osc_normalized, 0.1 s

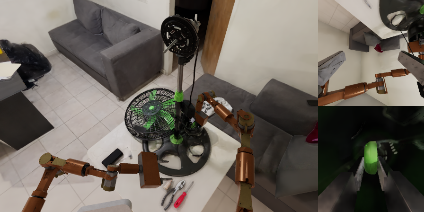R 890 -507 107, 0 0 -100, 86 52 0, 16. L 515 -225 313, 0 -85 -53, 100 0 0, 78. Base. Head 0 60. Camera 230 -150 1187, 62 -9 -78, -16 -99 -2

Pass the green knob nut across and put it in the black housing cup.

[0.000, -0.001, -0.007, 0.000, 0.000, 0.000, 0.70, 0.000, 0.000, 0.000, 0.000, 0.000, 0.000, -0.86, 0.000, 0.000, 0.000, 0.000, 0.000]
